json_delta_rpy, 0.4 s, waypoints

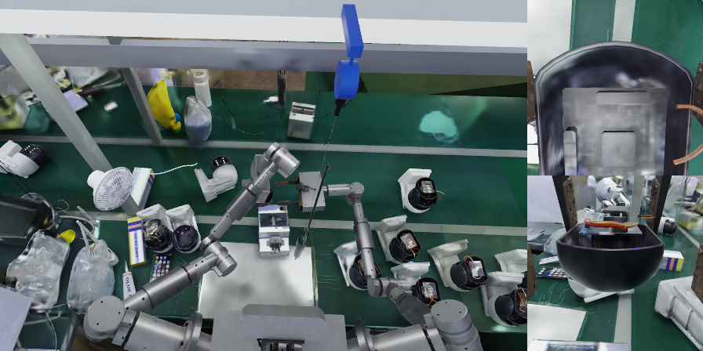R 528 -9 301, -9 100 -3, 99 9 6, 78. L 515 96 307, 3 23 -97, 99 9 5, 73. Camera -103 36 1376, 55 2 -83, 4 -100 1

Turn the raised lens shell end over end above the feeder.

{"right": {"position": {"x": -2.5, "y": 20.1, "z": -6.4}, "rotation": {"roll": 0.1, "pitch": 0.3, "yaw": -0.1}}, "left": {"position": {"x": 0.1, "y": -0.6, "z": 2.5}, "rotation": {"roll": -0.4, "pitch": -0.4, "yaw": -0.4}, "grip": 0.80}}
